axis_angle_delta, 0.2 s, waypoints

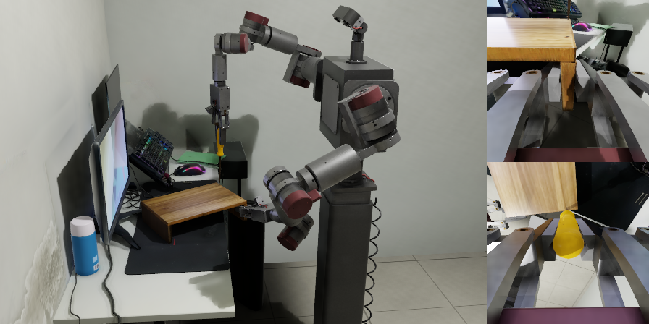R 398 -109 255, 0 0 -100, 37 -93 0, 19. L 337 28 41, 46 -85 -26, -88 -47 0, 13. Camera 520 1773 856, -10 -93 -34, -99 11 0

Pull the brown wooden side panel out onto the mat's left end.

right position: -0.3 -0.7 2.5; rotation: 0.43 -0.64 -0.63 0.4; gripper: 0.0
left position: 0.0 0.0 -0.1; rotation: 0.10 0.40 -0.91 0.6; gripper: 0.0
